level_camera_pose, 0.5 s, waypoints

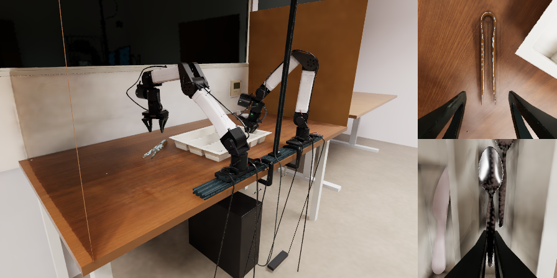R 213 398 1291, -21 96 19, 68 0 74, 10. L -251 327 1128, 0 100 -1, 97 0 -23, 58. Camera 428, 0 31 95, 100 0 0
R553599573479596519568500574010 L437582532500600499597500477058

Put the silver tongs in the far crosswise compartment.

R553598573478596519568501573022 L437592532500600499597500477059
